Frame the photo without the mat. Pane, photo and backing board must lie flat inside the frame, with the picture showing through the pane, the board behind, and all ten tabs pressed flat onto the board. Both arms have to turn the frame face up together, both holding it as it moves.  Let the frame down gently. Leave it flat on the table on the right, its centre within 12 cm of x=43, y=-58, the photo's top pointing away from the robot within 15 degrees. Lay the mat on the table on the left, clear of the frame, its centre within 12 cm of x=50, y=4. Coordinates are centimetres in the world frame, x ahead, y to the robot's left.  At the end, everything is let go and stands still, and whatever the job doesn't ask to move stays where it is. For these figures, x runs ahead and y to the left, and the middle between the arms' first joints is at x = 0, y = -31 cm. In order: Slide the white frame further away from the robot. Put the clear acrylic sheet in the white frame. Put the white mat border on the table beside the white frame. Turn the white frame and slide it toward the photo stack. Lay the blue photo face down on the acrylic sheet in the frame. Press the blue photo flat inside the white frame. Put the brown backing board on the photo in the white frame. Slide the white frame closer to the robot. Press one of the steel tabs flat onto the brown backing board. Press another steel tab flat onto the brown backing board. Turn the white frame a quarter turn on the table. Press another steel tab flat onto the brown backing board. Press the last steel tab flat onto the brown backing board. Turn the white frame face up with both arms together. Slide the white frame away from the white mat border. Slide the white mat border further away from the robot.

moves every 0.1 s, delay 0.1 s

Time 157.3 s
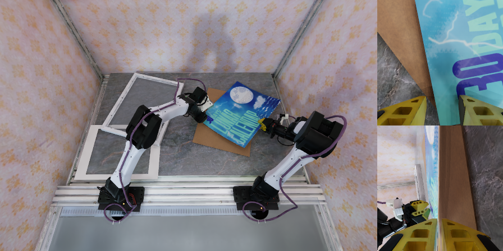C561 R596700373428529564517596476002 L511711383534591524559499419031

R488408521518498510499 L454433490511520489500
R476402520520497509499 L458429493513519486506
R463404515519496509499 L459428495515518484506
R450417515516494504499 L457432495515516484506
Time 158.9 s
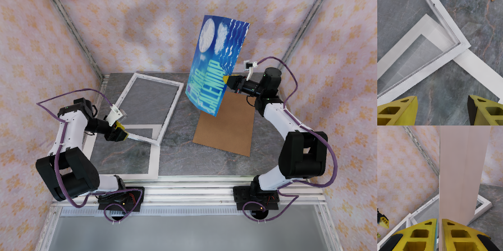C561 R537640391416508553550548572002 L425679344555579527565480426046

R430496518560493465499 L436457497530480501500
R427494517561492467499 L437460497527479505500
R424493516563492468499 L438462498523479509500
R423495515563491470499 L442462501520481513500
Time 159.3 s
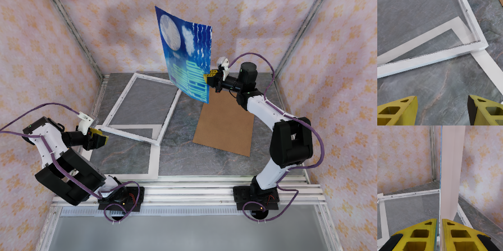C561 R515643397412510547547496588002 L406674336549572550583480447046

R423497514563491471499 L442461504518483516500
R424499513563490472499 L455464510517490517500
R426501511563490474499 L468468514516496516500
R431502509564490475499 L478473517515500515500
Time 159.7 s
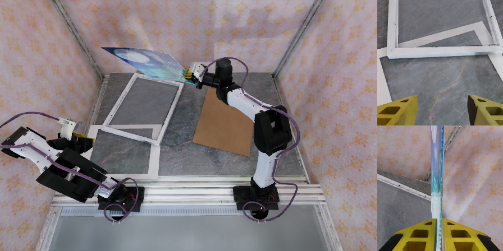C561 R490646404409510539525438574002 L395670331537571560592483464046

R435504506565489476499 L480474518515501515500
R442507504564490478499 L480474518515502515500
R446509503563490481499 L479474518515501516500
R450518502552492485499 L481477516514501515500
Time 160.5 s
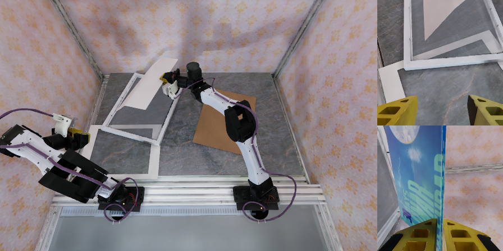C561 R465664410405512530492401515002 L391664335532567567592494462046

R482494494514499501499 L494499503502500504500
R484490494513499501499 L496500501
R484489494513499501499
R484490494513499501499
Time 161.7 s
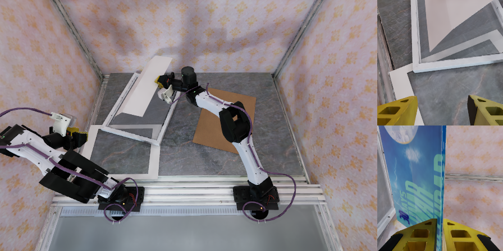C561 R459664408405508529493400502002 L389663336529567569592500461046

R502501501
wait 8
R491510496501499499499
R483518492503498499499
R485522494
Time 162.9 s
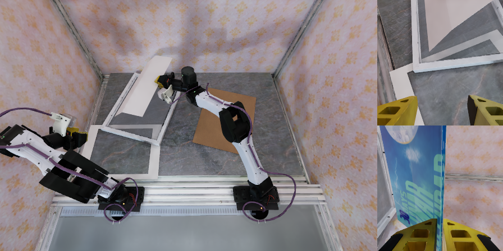C561 R459665408405508529492400502002 L389663336529567569592500461046

R488523494
R492517496503499501499
R497515499503500501499
R499514499
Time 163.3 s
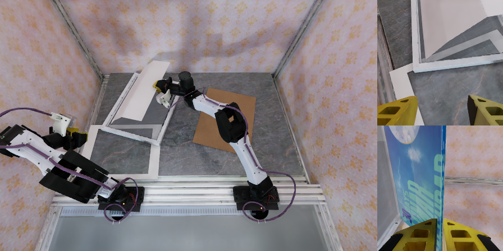C561 R456671407404508528492400502002 L389663336529567569592500461046

R499514498
R499511494
R498509490
R497510486
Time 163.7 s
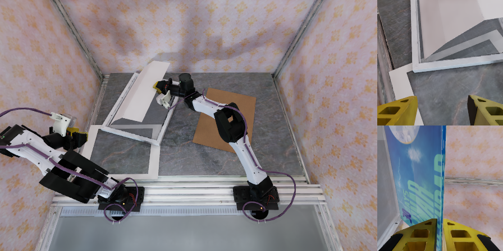C561 R456674407404507528493400501002 L389663336529567569592500461046

R496504484
R499502487501500500499
R503502491500500499499
R507507492499499497499
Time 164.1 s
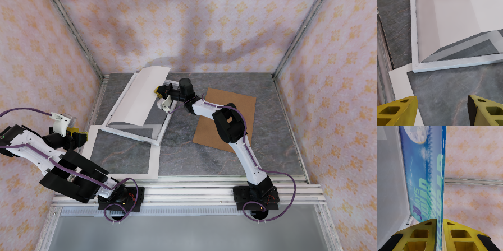C561 R456681404405510528491400503002 L389663336529567569592500461046

R511512493500499495499
R515516495500499494499
R517516495500499494499
R515514496501499496499
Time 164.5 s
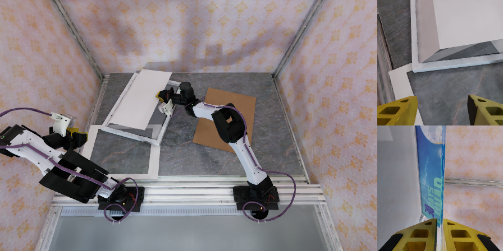C561 R458688403405515528486401505002 L389663336529567569592500461046

R514514497
R512514498502500498499
R511517497
R511524497501500498499
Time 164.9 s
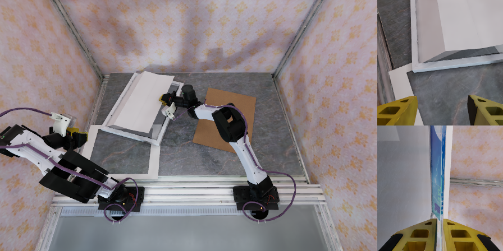C561 R461694402406518528483402506002 L389663336529567569592500461046

R512531497500500497499
R510529498499500497499
R509526498497500496499
R507518498497500494517
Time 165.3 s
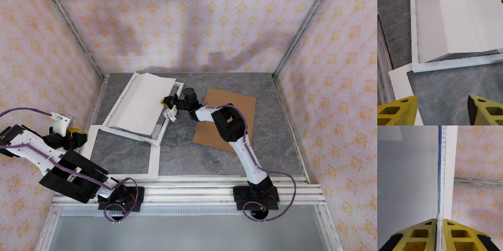C561 R463699401406519528482402506002 L389663336529567569592500461046

R506513498496500492517
R509517496493500486516
R512519494491499481500
R514519492490500477500
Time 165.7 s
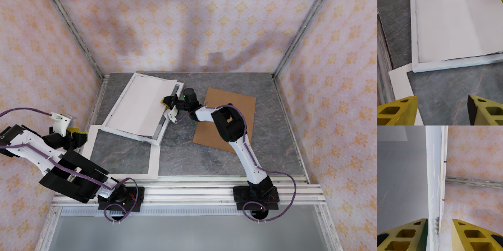C561 R463700401406522527479402505019 L389663336529567569592500461046

R517520491489500475500
R516519492490501480500
R514518491491500485500
R513518491492500488500
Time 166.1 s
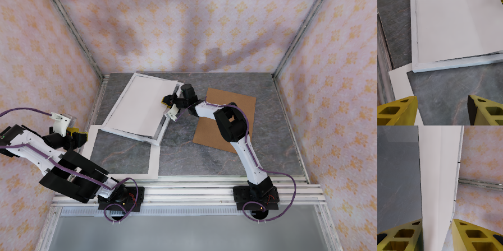C561 R464701401410535526466406509020 L389663336529567569592500461046

R512516491493500490500
R511516492493501491500
R511515492493501491500
R510515492494501492500
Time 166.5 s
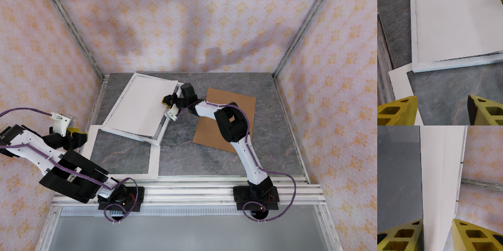C561 R465701401411538525463408509020 L389663336529567569592500461046

R509515492494500494500
R507514493494500495500
R505513494495500496500
R503512495495500498500
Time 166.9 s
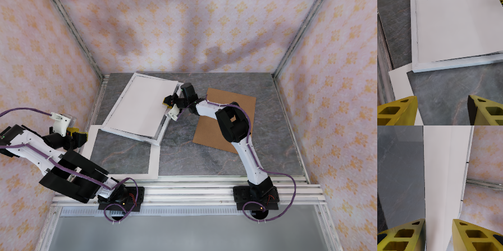C561 R467702400413542525459409511021 L389663336529567569592500461046

R502511496496500499500
R501510496496500499500
R501509496496500499500
R501510497497500499500
R501509497497500499500
R501509497497500499500
R501509497497500499500
R501509497497500499500
R501509497497501499500
R501509498497501499500
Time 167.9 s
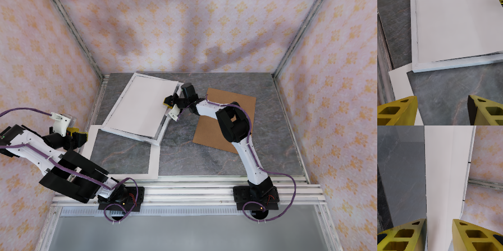C561 R467702400413543525458410511021 L389663336529567569592500461046

R501509498497500499500
R500508498497500499500
R500508498
R500508498
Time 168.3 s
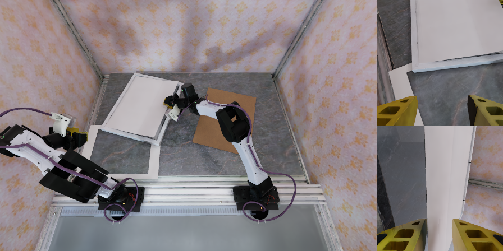C561 R467702400414543525458410512021 L389663336529567569592500461046

R500508498
R500508498
R500508498
R500508498
R500508498
R500508499
R500508499
R507509496497500494505
R514510494496500490505
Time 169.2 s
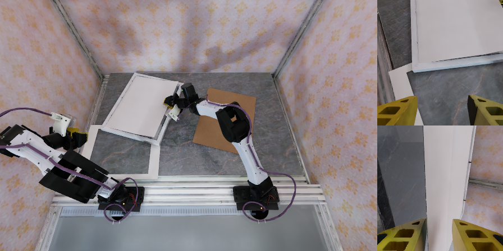C561 R467702400414543525458410512021 L389663336529567569592500461046

R519511492494500486506
R523511490494499484500
R528501491495500485500
R531490492495502487500
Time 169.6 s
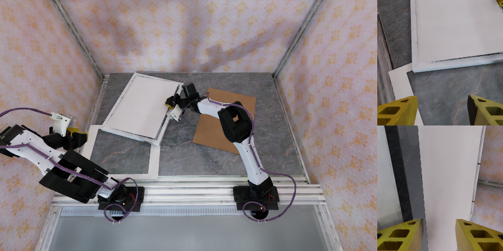C561 R471704398418552522451415518027 L389663336529567569592500461046

R527477499491511491500
R521462507489519495500
R519457520488531499506
R517441534491540504506
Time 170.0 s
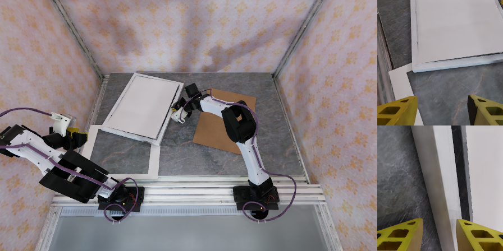C561 R482711393431571517440432542029 L389663336529567569592500461046

R518434543494546508506
R520436548495550509500
R521437551498552511500
R522439552500553512500
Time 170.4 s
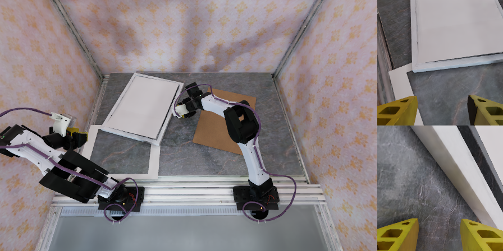C561 R491712395448581526462450578035 L389663336529567569592500461046

R523440553502554514506
R524441554504555514506
R526443554507556515506
R526445554509557515500
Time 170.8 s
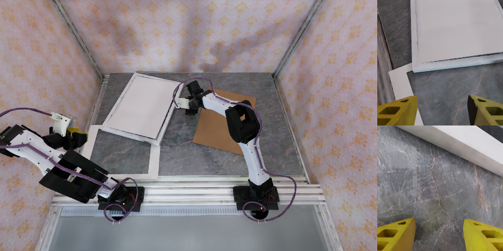C561 R500712401466586537507463593041 L389663336529567569592500461046

R524446554512557517505
R522448554515557517500
R523454554517556518505
R525462552518556518500
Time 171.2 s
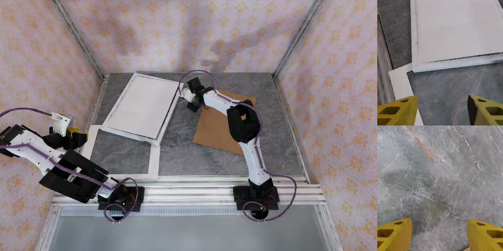C561 R510709408488587548556466576047 L389663336529567569592500461046

R526465551521556518500
R527464551524556518500
R526461551528555519500
R526460551531554519500
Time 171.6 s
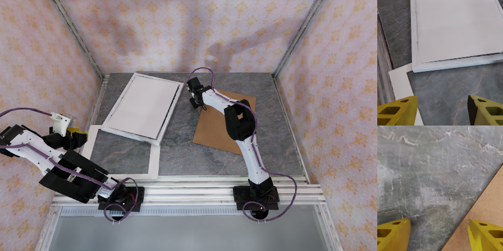C561 R519712414510584553588467534050 L389663336529567569592500461046

R526466549533551518500
R523468549534547517500
R522479546529535513500
R521489545523524509500
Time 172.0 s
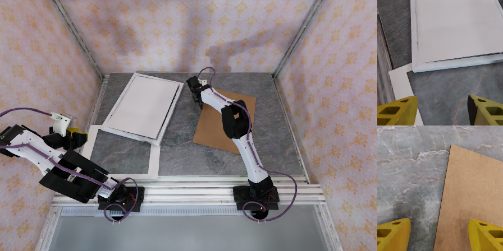C561 R527712422530576558595475484050 L389663336529567569592500461046

R516488536518514506500
R510487529514508504500
R504486522512504503500
R500486521511502502500
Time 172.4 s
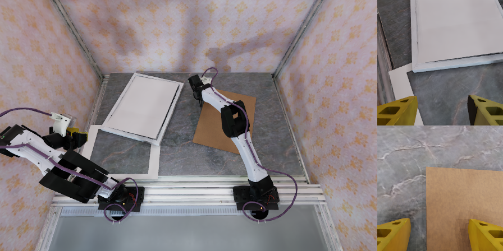C561 R531713428536571560593481467050 L389663336529567569592500461046

R500486520510501502500
R500486520510500502500
R500487518509500502500
R499487516508500502500
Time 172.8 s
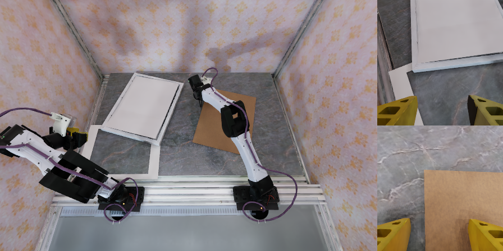C561 R532713429537570561592482466050 L389663336529567569592500461046

R497487513507499502500
R495487510506499501500
R494488507504498501500
R494488505504499501500
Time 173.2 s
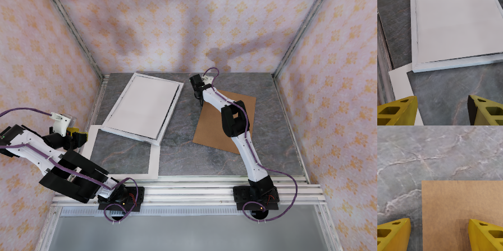C561 R533713431537568563592483465050 L389663336529567569592500461046

R494488504504499502500
R495489504503500502500
R496490503
R497491501
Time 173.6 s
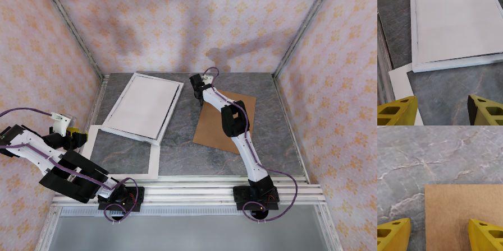C561 R532711433536567565592484465050 L389663336529567569592500461046

R498496499
R500499498
R501499498
R501499498
R501499498
R500499498
R500499498
hold
